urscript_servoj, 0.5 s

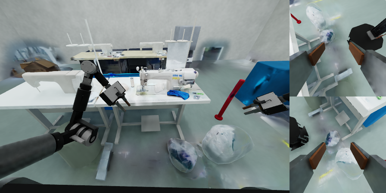R joints 153 -39 -92 -48 65 116 -78, 633 -699 88, 27 51 -82, 88 -47 0, 50. L joints -141 -104 109 -90 -57 123 47, 582 132 166, -22 -58 -79, -94 35 0, 51. Torso joints 458. Base. Head 0 37. Camera 126 -3 604, 79 3 -61, 2 -100 -2
servoj([2.6739, -0.6839, -1.6028, -0.8384, 1.1272, 2.0263, -1.3661]) # right
rq_move(81) # right
servoj([-2.4627, -1.8124, 1.9062, -1.5690, -0.9984, 2.1503, 0.8205]) # left
rq_move(79) # left
set_torso([0.458])
set_base([0.000, 0.000, 0.0000])
set_head([0.0001, 0.6479])

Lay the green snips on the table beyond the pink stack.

rq_move(83) # right
rq_move(82) # left
set_base([0.024, 0.008, -0.0031])
